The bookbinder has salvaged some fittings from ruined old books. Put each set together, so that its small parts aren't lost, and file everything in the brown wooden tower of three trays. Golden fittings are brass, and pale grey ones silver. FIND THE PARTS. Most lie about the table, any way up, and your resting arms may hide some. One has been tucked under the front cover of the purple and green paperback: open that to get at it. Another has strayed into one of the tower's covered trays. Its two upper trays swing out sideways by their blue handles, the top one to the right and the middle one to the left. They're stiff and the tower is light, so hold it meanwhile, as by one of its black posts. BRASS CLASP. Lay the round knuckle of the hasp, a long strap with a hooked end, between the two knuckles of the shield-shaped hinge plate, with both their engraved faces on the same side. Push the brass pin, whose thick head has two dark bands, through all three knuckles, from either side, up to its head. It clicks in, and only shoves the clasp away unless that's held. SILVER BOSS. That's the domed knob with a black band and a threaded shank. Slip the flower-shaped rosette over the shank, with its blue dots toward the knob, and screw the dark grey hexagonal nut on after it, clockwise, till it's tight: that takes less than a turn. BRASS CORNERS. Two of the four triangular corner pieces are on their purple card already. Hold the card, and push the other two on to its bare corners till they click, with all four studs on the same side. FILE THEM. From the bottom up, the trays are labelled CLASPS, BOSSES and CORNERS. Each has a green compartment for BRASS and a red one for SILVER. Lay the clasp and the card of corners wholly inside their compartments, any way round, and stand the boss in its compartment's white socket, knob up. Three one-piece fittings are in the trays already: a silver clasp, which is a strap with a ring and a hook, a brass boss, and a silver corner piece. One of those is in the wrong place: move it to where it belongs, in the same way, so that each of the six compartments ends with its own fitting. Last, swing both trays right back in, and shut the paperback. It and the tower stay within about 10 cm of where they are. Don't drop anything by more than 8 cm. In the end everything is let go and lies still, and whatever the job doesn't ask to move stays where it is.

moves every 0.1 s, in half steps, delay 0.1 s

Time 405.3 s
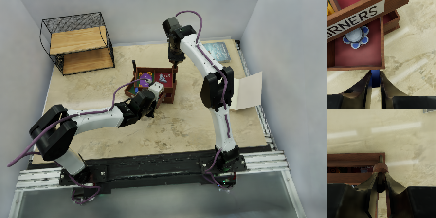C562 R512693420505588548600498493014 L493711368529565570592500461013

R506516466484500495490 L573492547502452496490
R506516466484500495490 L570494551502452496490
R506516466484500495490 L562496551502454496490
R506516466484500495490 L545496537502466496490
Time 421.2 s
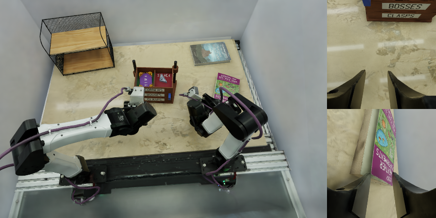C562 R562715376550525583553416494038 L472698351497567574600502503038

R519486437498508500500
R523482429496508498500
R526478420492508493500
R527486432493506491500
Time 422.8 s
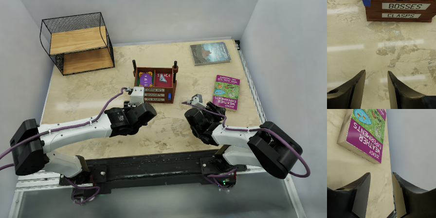C562 R564709362552525581552415493038 L472698351497567574600502503038

hold
hold
hold
hold
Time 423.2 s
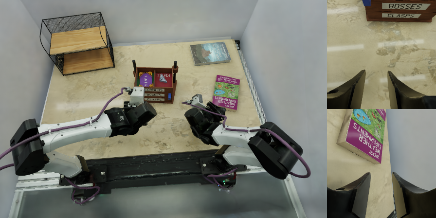C562 R564709362552525581552415493038 L472698351497567574600502503038

hold
hold
hold
hold
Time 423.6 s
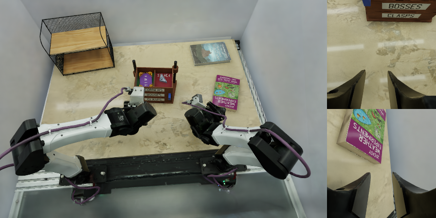C562 R564709362552525581552415493038 L472698351497567574600502503038

hold
hold
hold
hold
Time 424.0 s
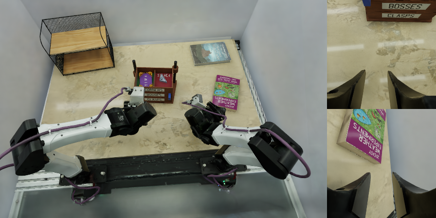C562 R564709362552525581552415493038 L472698351497567574600502503038

done
